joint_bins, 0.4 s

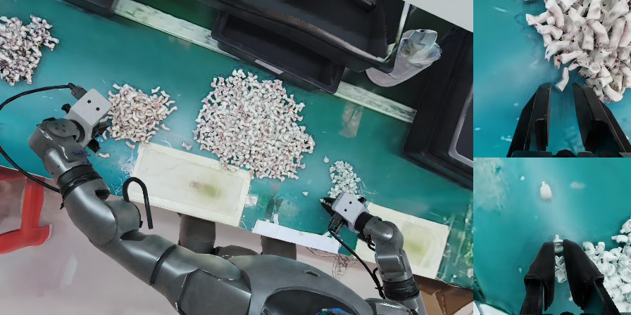R joints 9 -55 11 -32 -1 35 52, 158 -160 10, 18 48 -86, 93 -36 0, 9. L joints -17 63 6 63 -4 2 -66, 195 415 10, 37 -18 -91, -43 -90 0, 20. Camera 162 241 735, 6 -20 -98, 27 -94 20

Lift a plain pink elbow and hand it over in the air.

130 123 118 118 134 135 133 10 125 127 127 133 129 124 128 62
